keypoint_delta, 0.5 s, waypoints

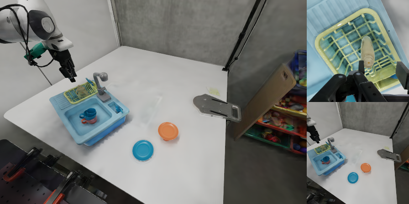R -433 383 562, 0 100 0, -28 0 96, 50. Camera 568, 1 71 71, 100 -2 0

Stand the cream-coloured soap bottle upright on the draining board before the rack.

R514527493502499494497500502
